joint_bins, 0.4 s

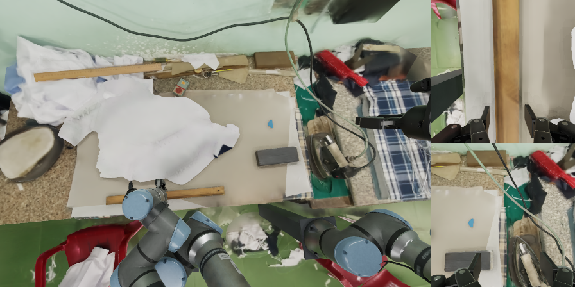R joints -66 -62 -113 -76 81 22, 411 -312 361, 37 0 -93, 0 -100 0, 77. L joints -45 -57 -157 -56 90 -45, 229 348 28, -1 0 -100, 100 0 -1, 49. Camera 276 162 849, 20 -5 -98, -8 -100 4

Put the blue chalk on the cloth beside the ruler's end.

136 76 139 140 141 141 160 136 145 175 64 128 136 144
